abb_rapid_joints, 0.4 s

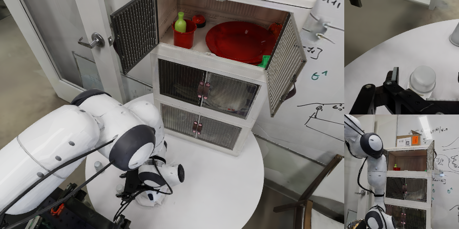R joints -14 77 1 -101 49 125 1, 339 55 63, -36 73 -58, 89 45 1, 82. Camera 131 -338 1100, 53 29 -80, 49 -87 0
MoveAbsJ [-14.5,77.3,0.8,-100.8,49.3,125.2,1.0], vmax, fine, tool0;
g_MoveTo 81.5;

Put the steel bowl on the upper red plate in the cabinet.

MoveAbsJ [-15.2,62.9,6.0,-109.4,52.4,136.4,-18.8], vmax, fine, tool0;
g_MoveTo 62.2;
